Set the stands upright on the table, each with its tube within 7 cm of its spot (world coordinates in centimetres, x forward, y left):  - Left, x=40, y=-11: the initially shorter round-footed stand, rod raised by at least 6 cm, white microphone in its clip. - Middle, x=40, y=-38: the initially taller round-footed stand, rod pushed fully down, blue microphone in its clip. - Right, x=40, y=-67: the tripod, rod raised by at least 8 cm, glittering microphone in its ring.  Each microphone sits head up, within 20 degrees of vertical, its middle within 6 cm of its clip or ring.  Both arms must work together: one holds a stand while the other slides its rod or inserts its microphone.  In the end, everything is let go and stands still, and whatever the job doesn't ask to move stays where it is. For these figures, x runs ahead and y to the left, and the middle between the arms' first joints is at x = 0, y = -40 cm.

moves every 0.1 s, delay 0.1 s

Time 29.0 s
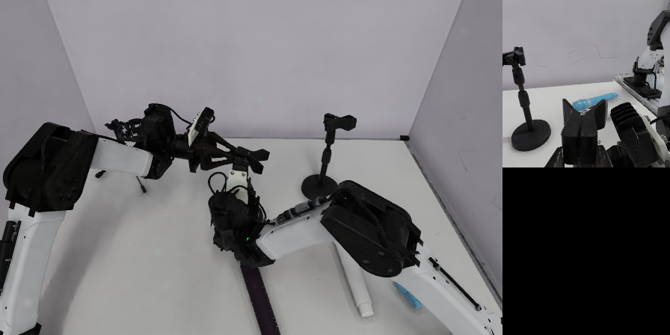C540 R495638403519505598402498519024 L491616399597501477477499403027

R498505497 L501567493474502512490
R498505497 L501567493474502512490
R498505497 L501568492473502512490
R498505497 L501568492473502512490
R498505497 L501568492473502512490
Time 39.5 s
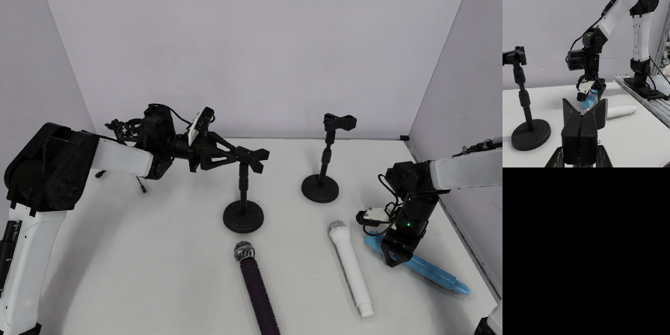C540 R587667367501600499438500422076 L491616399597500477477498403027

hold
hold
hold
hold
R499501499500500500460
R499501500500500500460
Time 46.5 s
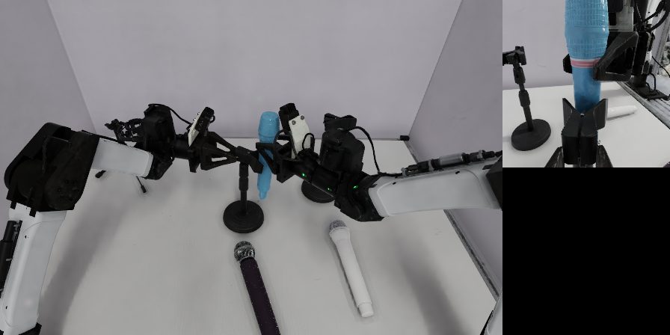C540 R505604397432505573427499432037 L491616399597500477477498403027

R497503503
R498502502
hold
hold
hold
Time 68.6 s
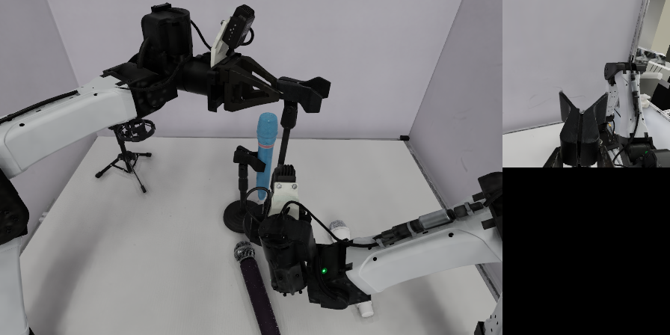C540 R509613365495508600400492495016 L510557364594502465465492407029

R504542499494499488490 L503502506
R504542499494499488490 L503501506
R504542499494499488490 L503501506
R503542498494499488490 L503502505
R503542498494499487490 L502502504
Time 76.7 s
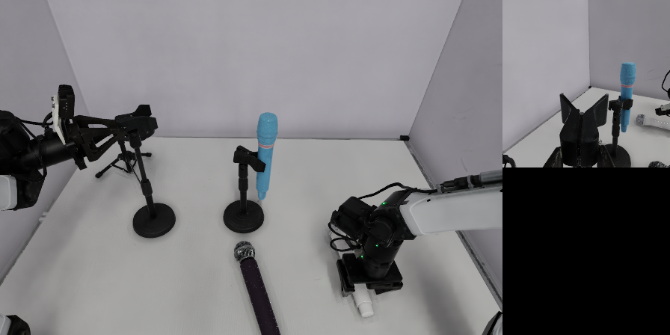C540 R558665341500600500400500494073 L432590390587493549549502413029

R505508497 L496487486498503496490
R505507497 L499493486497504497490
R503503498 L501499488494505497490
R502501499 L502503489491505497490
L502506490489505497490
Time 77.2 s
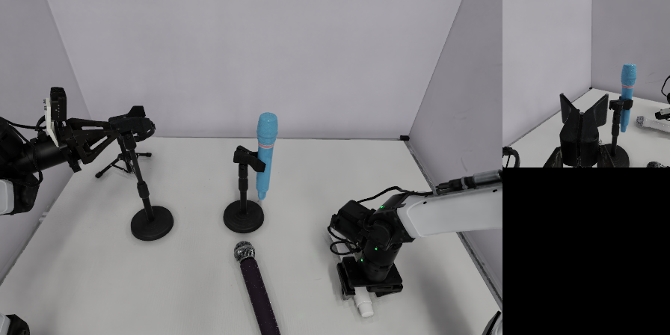C540 R559667340501600499400501493073 L430591389586492550550501414029

L502506491488505497490
L502509491487505497490
L503512491485506497490
L503515491484506497490
L503518491482506497490
L503520491481507497490
L503520491481507497490
L503519491482506497490
L503519491482507497490
L503519491482507497490
L503519491482506497490
L503519490482507497490
L503519491482507497490
L504518492483507497490
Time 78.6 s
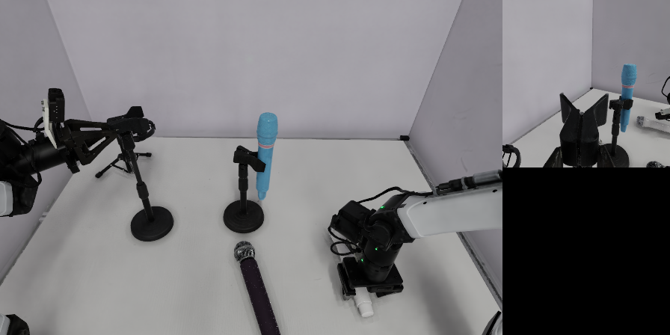C540 R559667340501600499400501493073 L429591389586492551551500414029

L504518493483506497490
L504518493483506497490
R499500501500500501460 L504518493483506497490
R499500501500500501460 L504518493483506497490
R499500500500500501460 L504518493483506497490
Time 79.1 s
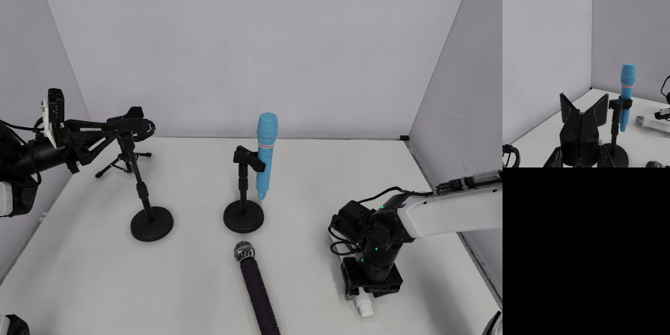C540 R559667340501600499400501493047 L429591389586492551551500414029

R499500499500500500465 L504518493483506497490
R499500499500500500468 L504518493483506497490
R499500499500500500469 L504518493483506497490
R499500499500500500469 L504518493483506497490
R498477499501499501490 L504518493483506497490
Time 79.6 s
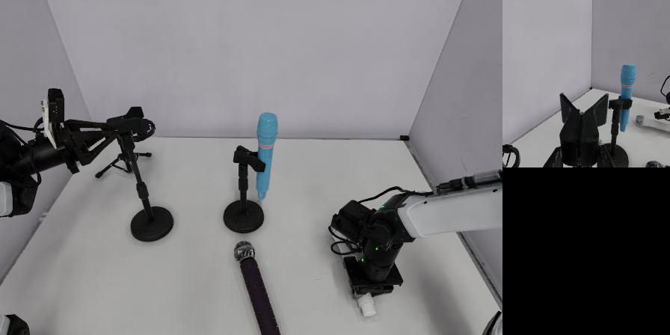C540 R559667340501600499400501493031 L429591389586492551551500414029

R496455500 L504518493483506497490
R480443501508495505490 L504517494484506497490
R462440502514491509490 L503516495484505497490
R447451497520486512490 L503514496486504497490
R441459496523485513490 L502513497486504497490
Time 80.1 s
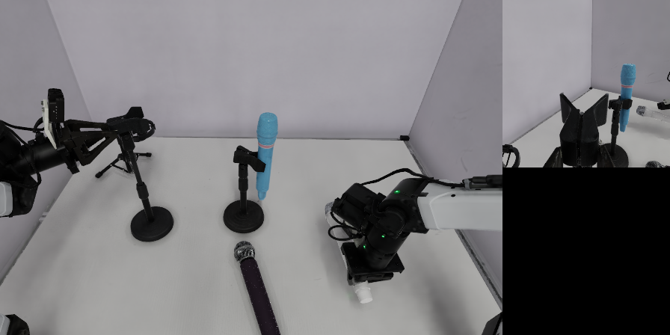C540 R552653340493599508401494485031 L429591389586492551551500414029

R436462505526487514490 L502511499487503497490
R428460516529489518490 L501510500488502497490
R423457528530492520490 L501509501489501498490
R420455535531495521490 L500508502490501498490
R419455542531497520490 L500507502490501498490
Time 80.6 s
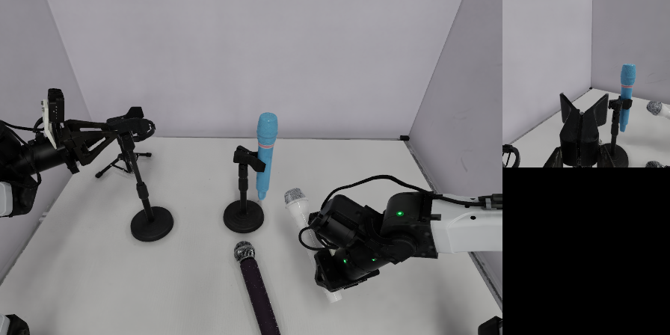C540 R532643337476592530408488462031 L429591389586492551551500414029

R419456546530499519490 L500508502490501498490
R420456549530499519490 L500508502490501498490
R421453551530499520490 L500507502490501498490
R422453552530497520490 L500508502490501498490
R423451553530496520490 L500508502490501498490
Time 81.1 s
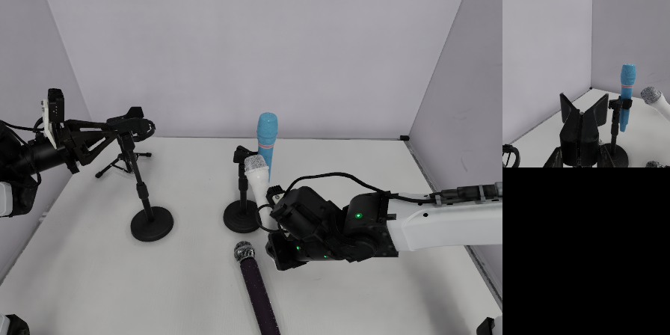C540 R508635351461576552412486455031 L429591389586492551551500414029

R424451555530494520490 L500508502490501498490
R427450558530493521490 L500508502490501498490
R430450561530491521490 L500507502490501498490
R433449565530490521490 L500508502490501498490
R434449565529487521490 L500508502490501498490
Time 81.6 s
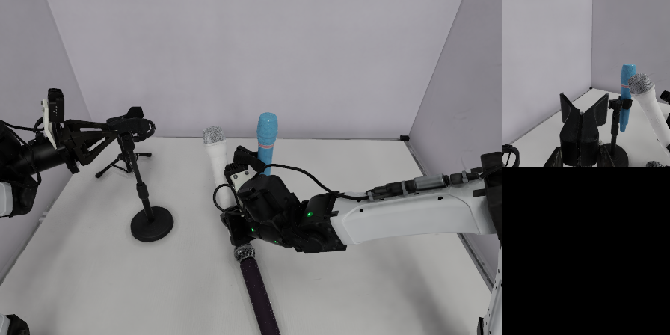C540 R484630368446553565419487443031 L429591389586492551551500414029

R434448563529485521490 L500508502490501498490
R435448560529483521490 L500507502490501498490
R437449558529482520490 L500508502490501498490
R439449555529481519490 L500508502490501498490
R441451553529481519490 L500508502490501498490
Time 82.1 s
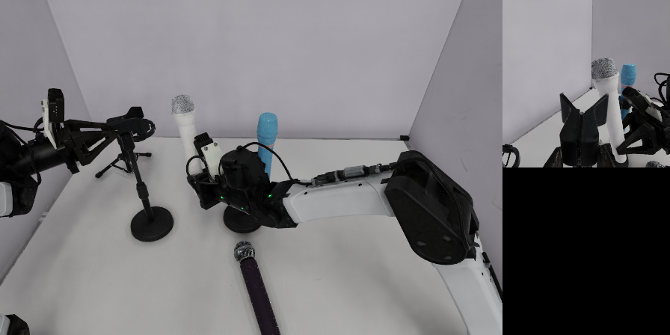C540 R463624393430526567430491430031 L429591389586492551551500414029

R458456534523485515490 L500507502490501498490
R475464514517489511490 L500508502490501498490
R489471498511493507490 L500508502490501498490
R492468496509495508490 L500508502490501498490
R493468497508496509490 L500507502490501498490
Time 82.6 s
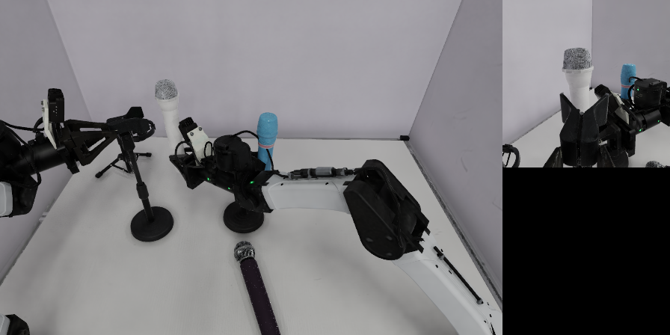C540 R452621405421511561439497421031 L429591389586492551551500414029

R494468498508497509490 L500507502490501498490
R495471499507498508490 L500508502490501498490
R497479499506499506490 L500508502490501498490
R498491500503499503490 L500508502490501498490
L500507502490501498490
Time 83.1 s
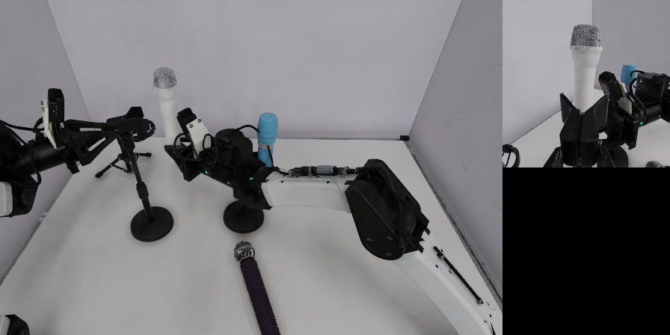C540 R451612405419501559441498419031 L429591389586492551551500414029

R499505500 L500508502490501498490
R500506501 L500508502490501498490
R500506501 L500508502490501498490
R500505500 L500508502490501498490
R500504500 L500507502490501498490
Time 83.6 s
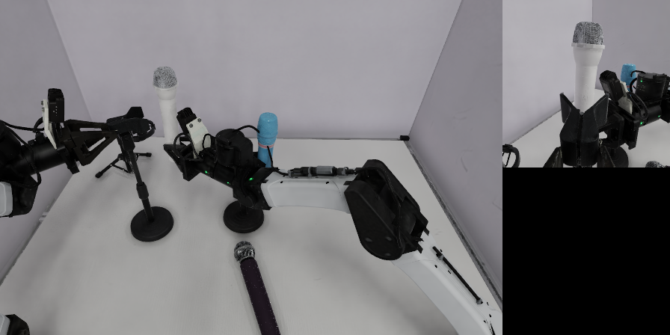C540 R450612405419500558442499419031 L429591389586492551551500414029

R500503500 L500508502490501498490
R500503500 L500507502490501498490
R500503500 L500508502490501498490
R500502500 L500508502490501498490
R500503500 L500508502490501498490
R500502500 L500508502490501498490
R500502500 L500508502490501498490
R500502500 L500508502490501498490
L500507502490501498490
L500508502490501498490
L500508502490501498490
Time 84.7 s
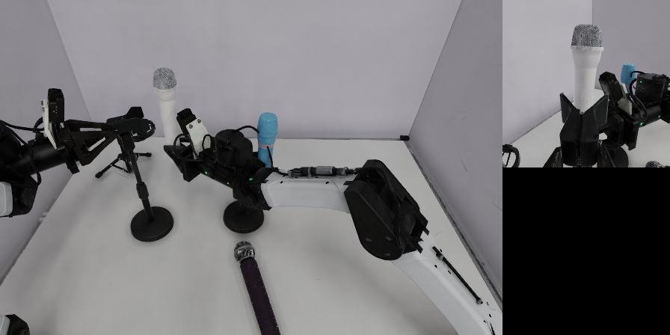C540 R450613405419501558442499419031 L429591389586492551551500414029

L500508502490501498490
L500508502490501498490
R497504499 L500508502490501498490
R494509498 L500507502490501498490
R490513497 L500507502490501498490
R488515495 L500508502490501498490
R487508493 L500508502490501498490
R487500492 L500507502490501498490
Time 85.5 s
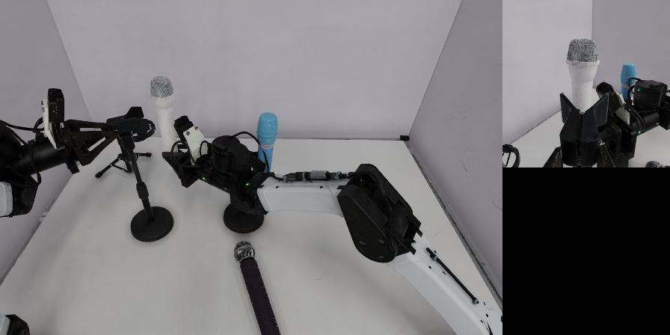C540 R448619404418503558442499418031 L429591389586492551551500414029

R488492494502501503490 L500507502490501498490
R489490495502501503490 L500507502490501498490
R489494495 L500507502490501498490
R489499495 L500508502490501498490
R489502494 L500508502490501498490
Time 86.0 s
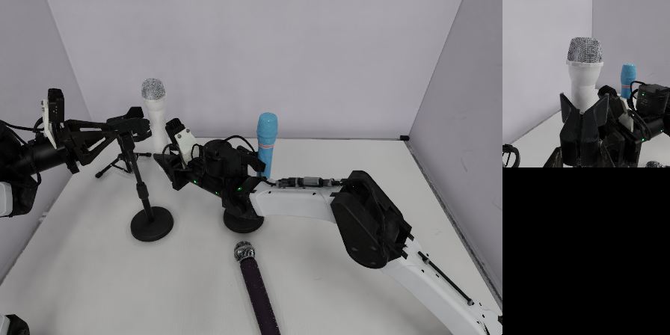C540 R444617402418499557443499418031 L429591389586492551551500414029

R489502494 L500507502490501498490
R489497493 L500507502490501498490
R489490494 L500507502490501498490
R489486494 L500507502490501498490
R489484493 L500507502490501498490
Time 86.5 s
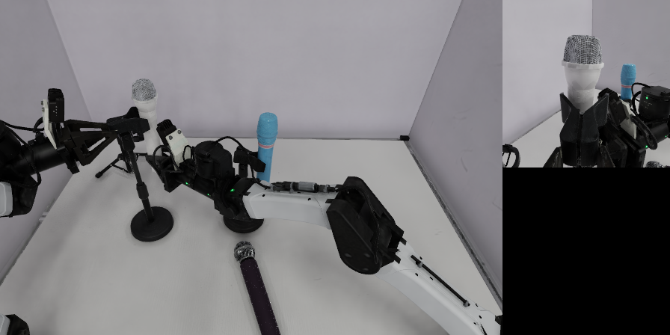C540 R440616400418499557443499418031 L429591389586492551551500414029

R493491495 L500508502490501498490
R496500496 L500507502490501498490
R498507498498501497490 L500508502490501498490
R499507499 L500508502490501498490
R499505500 L500507502490501498490
